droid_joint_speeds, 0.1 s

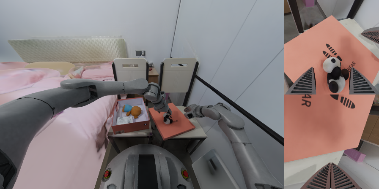R joints -59 -24 18 -113 -74 28 62, 563 -388 80, 69 -3 -73, 66 43 61, 0. L joints -26 23 92 -98 -133 28 51, 496 -171 125, 29 -42 -86, -46 -85 26, 84. Base. Camera 44 24 653, 81 0 -59, 0 -100 0

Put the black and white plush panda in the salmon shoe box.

[0.00, 0.00, 0.00, 0.00, 0.00, 0.00, 0.00, 1.00, 0.07, -0.15, 0.08, 0.28, 0.17, 0.00, -0.19, 0.29, 0.000, 0.000, 0.00]
